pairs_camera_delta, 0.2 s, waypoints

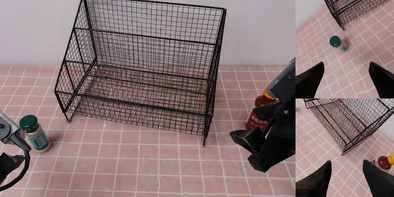R 168 43 404, -34 2 94, 74 -61 28, 56. L -250 78 407, 9 11 99, 80 59 -13, 81. Camera 510, -2 -69 -73

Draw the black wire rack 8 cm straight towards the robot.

R: position x=-35 y=-12 z=+14 rotation rx=-4.6 ry=-2.0 rz=-7.5 grip=-10 | L: position x=+1 y=-15 z=+12 rotation rx=-5.2 ry=+1.1 rz=+5.7 grip=-4
